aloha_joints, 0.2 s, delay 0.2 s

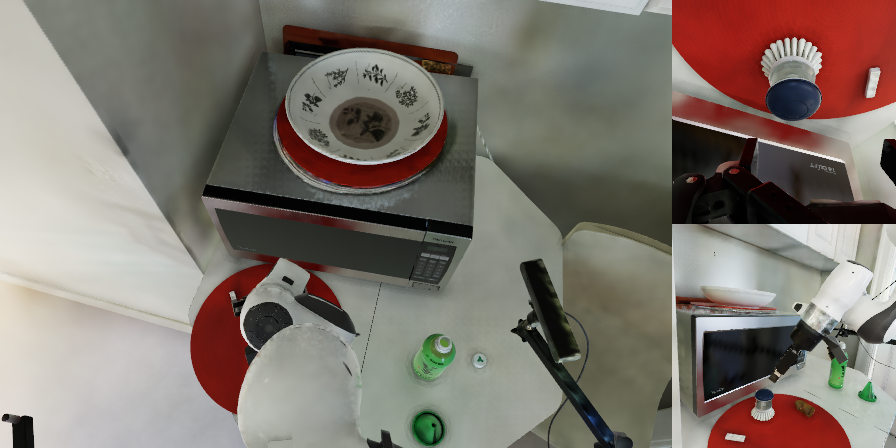R joints 12 20 -14 -135 -59 190 53, 590 89 151, 49 8 -87, -14 99 2, 84. Camera 226 -11 1039, 50 -6 -86, -13 -99 0
[0.218, 0.352, -0.248, -2.362, -1.021, 3.316, 0.917, 1.00]

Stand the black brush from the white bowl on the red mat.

[0.076, 0.212, -0.098, -2.456, -1.001, 3.236, 0.862, 0.99]
